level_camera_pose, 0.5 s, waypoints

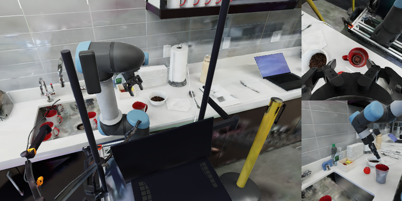R -92 693 1061, 42 85 -30, -61 2 -79, 85. Camera 885, 0 58 81, 100 0 0
R477673515542585470439502421085

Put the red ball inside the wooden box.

R474702535501600499415500448085
